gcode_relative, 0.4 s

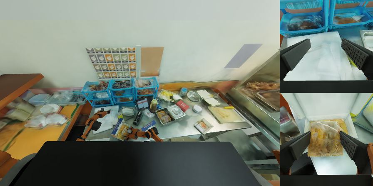R 312 138 79, 25 63 -73, 92 -39 -3, 63. L 543 386 146, 73 -1 -68, -2 -100 0, 72. Base. Camera 56 -1 961, 69 0 -73, 0 -100 1

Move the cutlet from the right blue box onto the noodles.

T1 G91 G1 X25.6 Y35.0 Z-7.0 A-0.4 B-0.5 C4.1 S22.3
